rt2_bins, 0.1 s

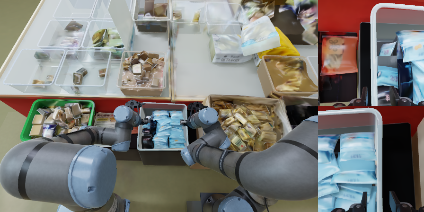R 444 -181 34, 26 14 -95, 0 -99 -15, 35. L 444 104 41, 27 -14 -95, 0 -99 14, 36. Camera 37 -8 999, 48 0 -88, 2 -100 1

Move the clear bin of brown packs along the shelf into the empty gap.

0 128 128 133 128 128 128 151 128 128 133 128 128 128 151
